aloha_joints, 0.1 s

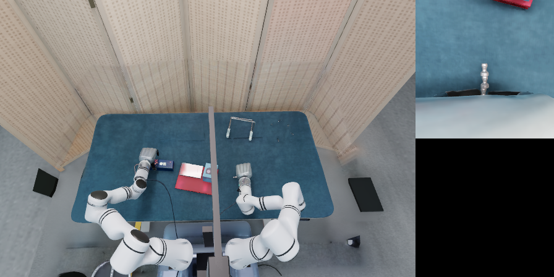R joints 45 -101 24 -98 -15 80 -85, 410 -204 32, -2 17 -99, 100 3 -1, 9, tips -12 99 105, -33 115 132, -34 87 88, -48 86 75, -63 84 62. L joints -43 -83 -25 -77 25 39 35, 505 276 60, -4 -35 -94, 100 -10 0, 81, tips 12 84 129, 28 154 138, 35 91 91, 42 91 65, 60 93 55. Camera -105 12 1300, 52 -3 -85, -3 -100 1
[-0.744, -1.450, -0.433, -1.338, 0.440, 0.680, 0.616, 0.77, 0.012, 0.084, 0.129, 0.028, 0.154, 0.138, 0.035, 0.091, 0.091, 0.042, 0.091, 0.065, 0.060, 0.093, 0.055, 0.782, -1.758, 0.416, -1.705, -0.263, 1.397, -1.476, 0.09, -0.012, 0.099, 0.105, -0.033, 0.115, 0.132, -0.034, 0.087, 0.088, -0.048, 0.086, 0.075, -0.063, 0.084, 0.062]

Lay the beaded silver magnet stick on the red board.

[-0.744, -1.446, -0.435, -1.336, 0.441, 0.677, 0.615, 0.75, 0.012, 0.084, 0.129, 0.028, 0.154, 0.138, 0.035, 0.091, 0.091, 0.042, 0.091, 0.065, 0.060, 0.093, 0.055, 0.787, -1.755, 0.419, -1.708, -0.264, 1.403, -1.477, 0.00, -0.012, 0.099, 0.105, -0.033, 0.115, 0.132, -0.034, 0.087, 0.088, -0.048, 0.086, 0.075, -0.063, 0.084, 0.062]
